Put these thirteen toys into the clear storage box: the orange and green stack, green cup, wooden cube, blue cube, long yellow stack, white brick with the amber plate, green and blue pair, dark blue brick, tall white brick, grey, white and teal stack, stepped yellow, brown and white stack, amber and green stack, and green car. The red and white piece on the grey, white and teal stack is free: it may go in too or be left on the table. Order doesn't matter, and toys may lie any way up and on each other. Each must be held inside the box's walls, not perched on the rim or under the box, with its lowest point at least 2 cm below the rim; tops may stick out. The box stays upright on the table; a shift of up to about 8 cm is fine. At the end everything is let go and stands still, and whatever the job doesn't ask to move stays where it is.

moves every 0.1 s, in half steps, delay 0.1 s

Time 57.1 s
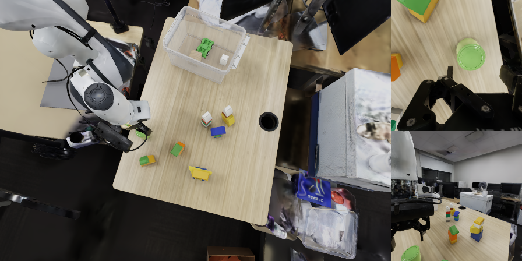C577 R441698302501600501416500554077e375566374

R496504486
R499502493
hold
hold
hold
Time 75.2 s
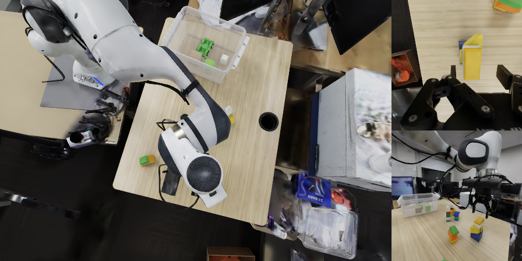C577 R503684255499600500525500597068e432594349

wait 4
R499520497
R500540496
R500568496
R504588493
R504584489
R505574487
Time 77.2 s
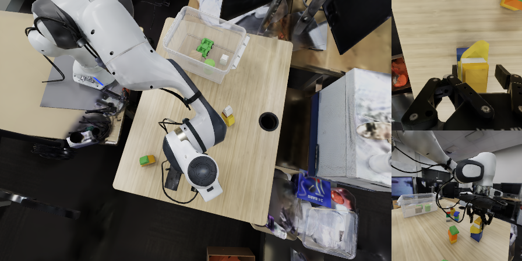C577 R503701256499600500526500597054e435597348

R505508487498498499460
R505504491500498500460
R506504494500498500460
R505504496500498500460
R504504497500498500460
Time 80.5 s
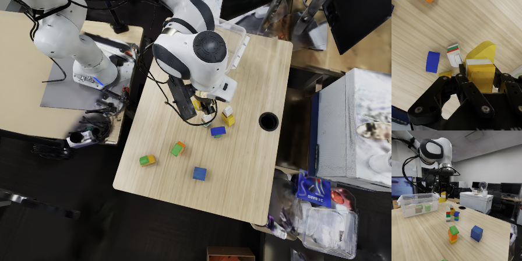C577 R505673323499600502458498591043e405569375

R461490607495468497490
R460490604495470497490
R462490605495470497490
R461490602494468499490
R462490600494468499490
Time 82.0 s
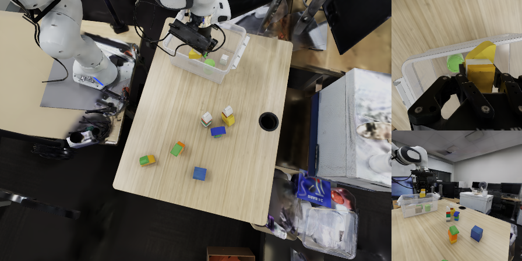C577 R503672380498600502416498555043e391565384

R468522581496472495490
R469550560496478495490
R471572539497484496490
R475590520497490498490
R479592509497494498490
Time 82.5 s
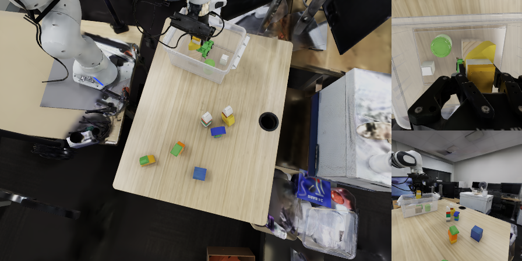C577 R501681392500600501410499544043e393566386

R483580506497494498490
R484566505
R484552505
R484540505
R482526504
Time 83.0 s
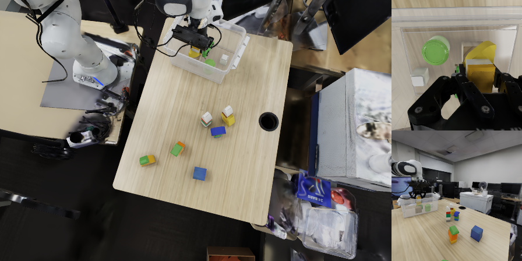C577 R501695393499600500410499543043e400567386

R482520504
R483516502
R483516502
R482514504
R480516503
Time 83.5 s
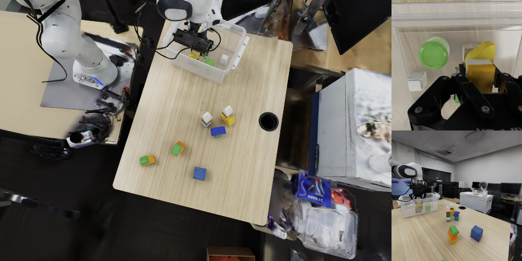C577 R501699393499600500410499543043e403568387

R480516503
R480510503
R482506504
R482504504
R480504503
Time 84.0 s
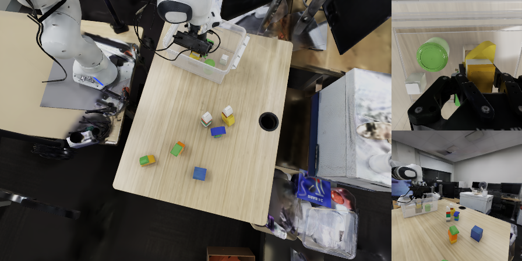C577 R501701393500600500410500543043e404568387

R480504503
R480504503
R480504503
R480504503
R478504502
R478504502
R478504502
R478504502498498499524
R478504502498498499524
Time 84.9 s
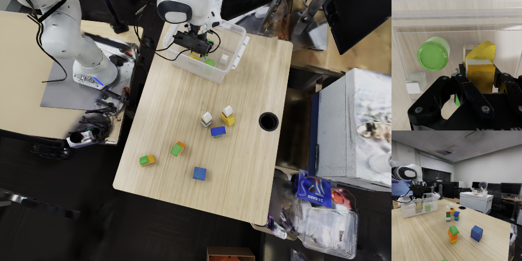C577 R501701393500600500410500543043e404568387

R478502502498498499524
R481500501498498499517
R488496498498498499508
R491490495
R495488493
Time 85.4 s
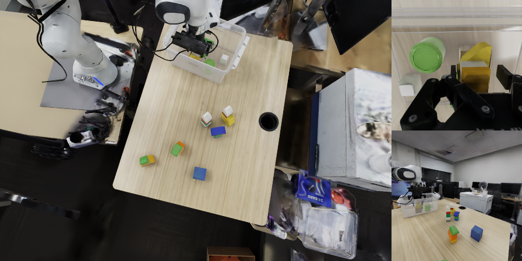C577 R499703394500600500409500542067e404568387

R497488494
R497492496
hold
hold
hold
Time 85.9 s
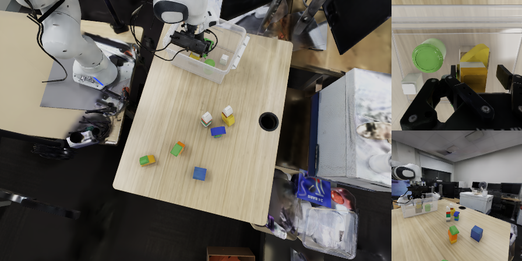C577 R498701393501600500409501541067e402567387

hold
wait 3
R502502501499500502511
R502502501499500502511
R502502501499500502508
hold
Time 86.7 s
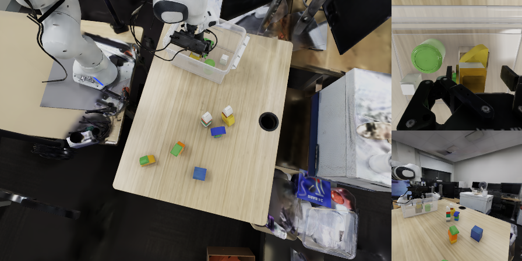C577 R498701393500600499409501541079e402567387

R503502502
R503502502
R505502503
R505500503
R506500501
R504500500
R503482499
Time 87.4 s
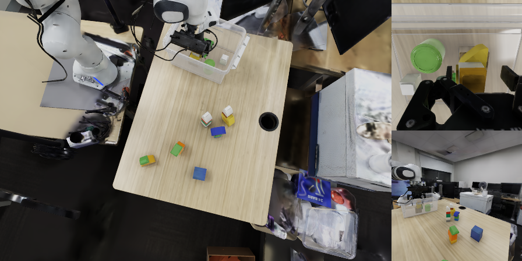C577 R498701393500600499409500541079e402567387

R500462500
R499426497
R498394495501502498500
R496384475502508497500
R493388455502512497500
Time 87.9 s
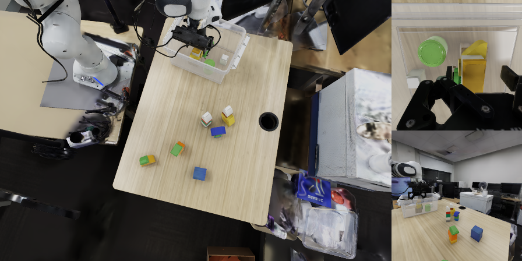C577 R500691393499600499409499542079e398567386

R488410431502518497500
R490430416501522498500
R490454407501524498500
R492468404501526498500
R496482401500526500500
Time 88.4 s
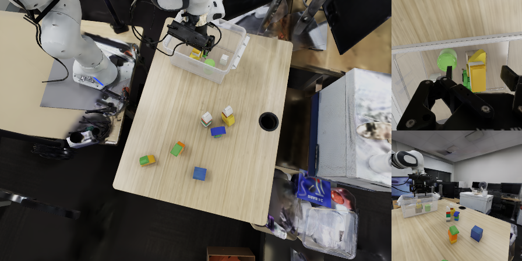C577 R500678379500600500416500554079e391565384

R496488401500526500500
R497492402498526499500
R500498402501528498500
R502504402500528500500
R505510402500528500500
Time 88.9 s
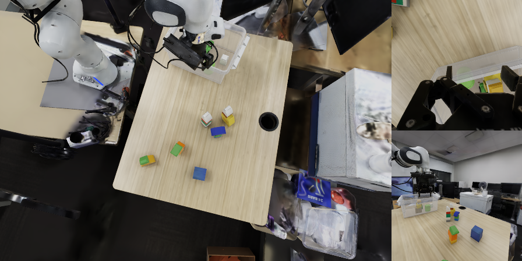C577 R499677361500600499427500568079e391565382

R506514403500526500500
R507516401500526500500
R509516402501526498500
R510518400499528497500
R513518399500528496500
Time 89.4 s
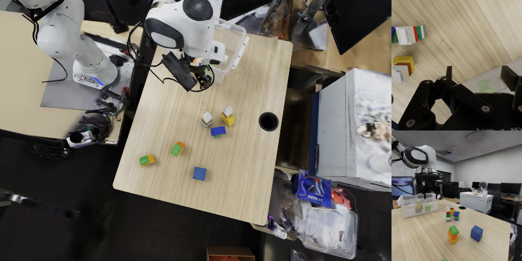C577 R499679343499600499439500579079e396566379

R516518401500528496500
R516518401502528497500
R518518402503528495500
R519520405503528495500
R520520403503528495500
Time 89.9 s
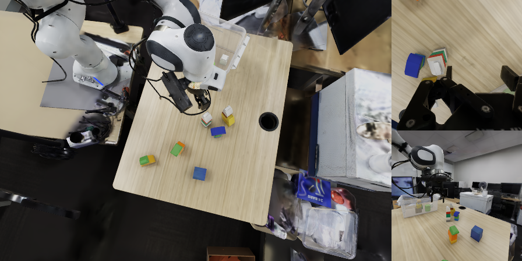C577 R499682324498600498454501589079e403568375

R520520403503528495500
R520520403504528493500
R520522403504530493500
R519524401504530493500
R520524403503528495500
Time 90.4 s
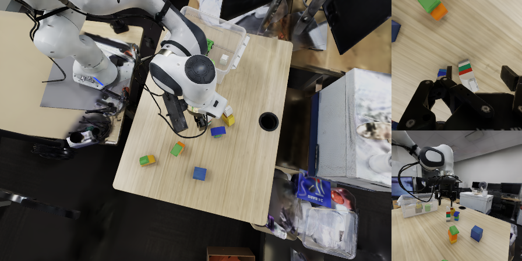C577 R500685306498600498470501595079e411572371

R520528403503528495500
R520532403503528495500
R517534404503528495500
R516536401503528495500
R516536401503528495500
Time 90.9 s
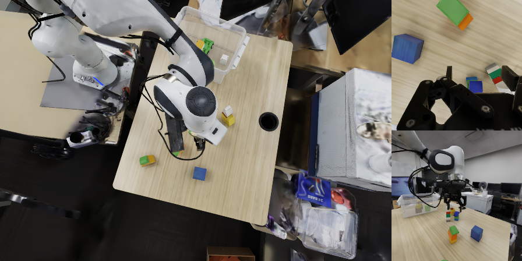C577 R501690289498600498486502599079e420578364

R517534404505528496500
R515534403505528496500
R516534401505528496500
R514532405503526495500
R515530412503524495500
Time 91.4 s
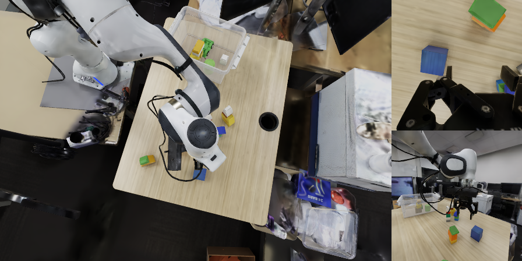C577 R502695272498600498503502600079e428585357

R514526425503522495500
R515522437505518496500
R513516452505514496500
R511512460505512496500
R510510466504510493500
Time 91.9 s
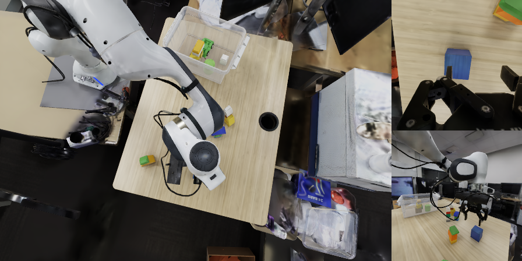C577 R503699262497600498513502599079e433593351

R509508468504510493500
R507508472504508493500
R505506475504508493500
R505506475504508493500
R505506475504508493500
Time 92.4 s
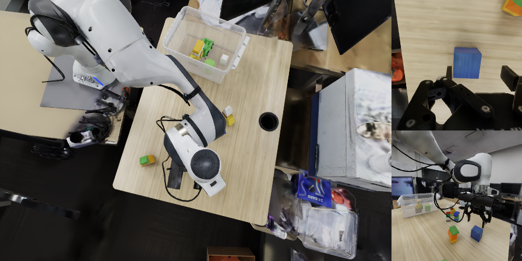C577 R503700258498600498516503599079e434596348

R506506478506506494500
R504504484505506496500
R504504489503504495500
R505502491504504493500
R502502492504502493500
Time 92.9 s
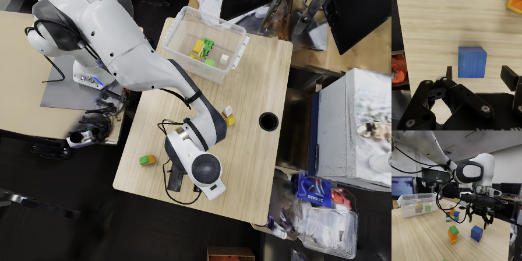C577 R503701256497600498518503598079e435597347

R502502492504502493500
R499502493503502495500
R500502496
hold
hold
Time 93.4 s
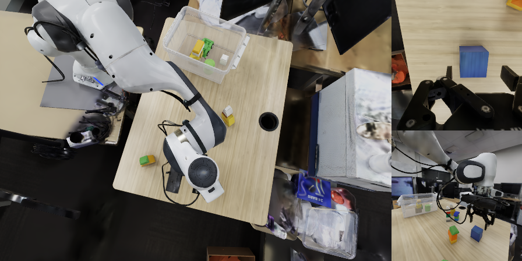C577 R503701255500600499521501598079e435598346

hold
hold
hold
hold
R502520501
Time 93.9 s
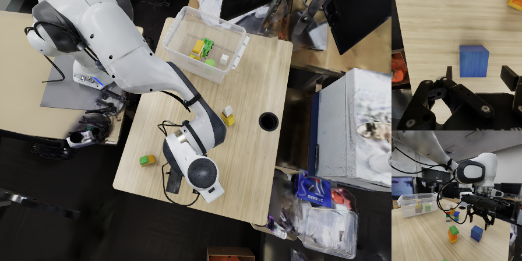C577 R504701255500600500519500598079e435598346

R502538501
R501554498
R500562496
R501550494
R501534494
R500516496
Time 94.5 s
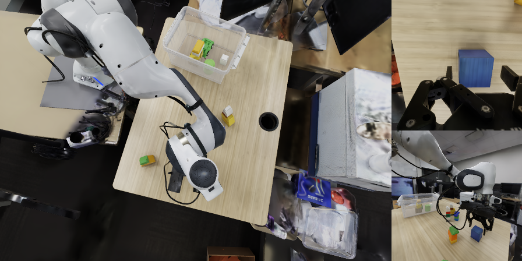C577 R503711256499600501519500598079e437601345

R502504497
R502498497
R502498497
R502498497499500497460
R501498498499500497460
